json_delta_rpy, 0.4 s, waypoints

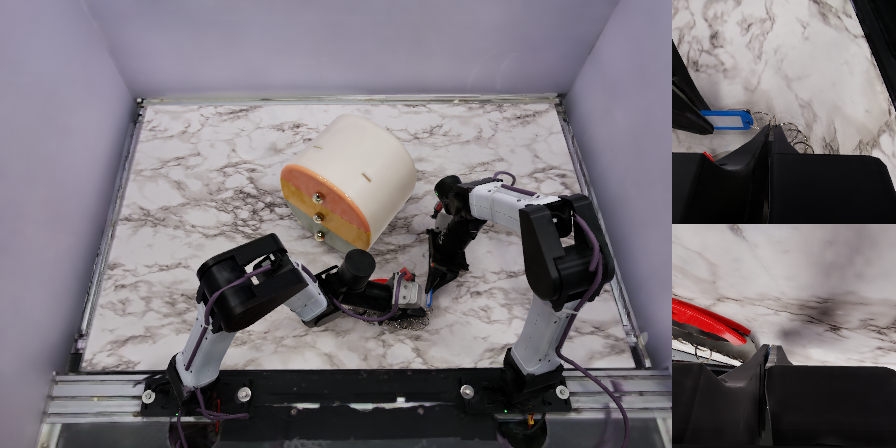R 219 -165 19, -23 31 -92, -15 -95 -28, 3. L 156 -138 32, -13 -96 -24, -99 15 -5, 4. Camera -164 38 965, 49 0 -87, -1 -100 0

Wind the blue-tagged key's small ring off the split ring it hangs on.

{"right": {"position": {"x": -1.5, "y": -1.0, "z": 0.7}, "rotation": {"roll": -2.7, "pitch": 1.2, "yaw": -0.6}, "grip": 0.00}, "left": {"position": {"x": 1.1, "y": -1.1, "z": -5.2}, "rotation": {"roll": 1.6, "pitch": -0.5, "yaw": 0.0}, "grip": 0.01}}
